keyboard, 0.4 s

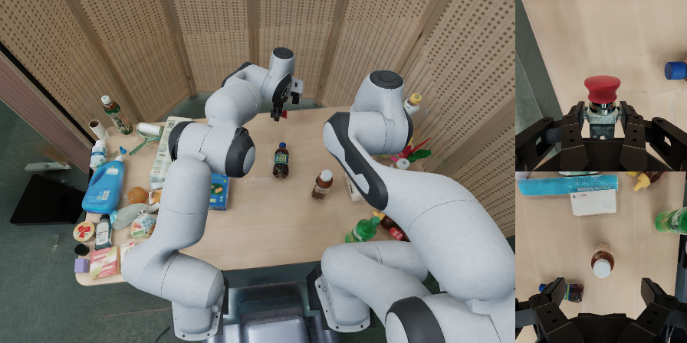R 264 784 471, 0 100 3, 5 3 -100, 85. L 72 996 809, -1 100 4, -15 4 -99, 40. Camera 1105, -1 88 47, 100 1 0

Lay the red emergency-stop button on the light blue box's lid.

L> a1 r1 x40
